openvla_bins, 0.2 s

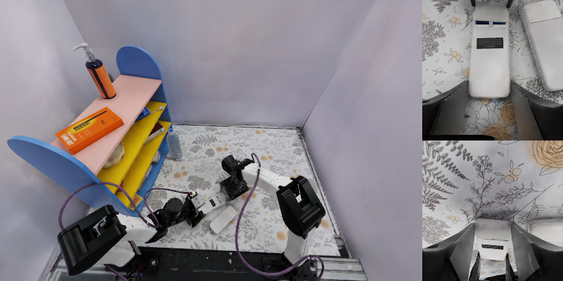R 73 261 867, -8 58 81, 51 72 -47, 46. L -45 314 824, 76 -8 64, 52 67 -53, 53. Camera 859, 1 -64 -77

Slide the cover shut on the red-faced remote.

127 127 128 129 127 129 230 128 128 128 128 128 128 121
